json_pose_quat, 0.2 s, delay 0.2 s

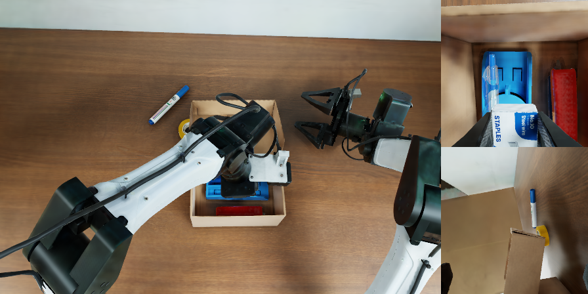R 473 -187 90, 40 91 -14, -21 -5 -98, 98. L 300 -60 84, 4 -32 -95, -100 -4 -3, 30. Camera 58 6 811, 40 -1 -91, 3 -100 2
{"right": {"position": [0.473, -0.187, 0.090], "rotation": [0.653, -0.722, 0.216, -0.080], "gripper": 0.098}, "left": {"position": [0.300, -0.060, 0.084], "rotation": [0.100, 0.708, -0.687, 0.126], "gripper": 0.030}}

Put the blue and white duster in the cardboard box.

{"right": {"rotation": [0.653, -0.722, 0.215, -0.081]}, "left": {"position": [0.295, -0.058, 0.059], "rotation": [0.110, 0.705, -0.690, 0.120], "gripper": 0.000}}
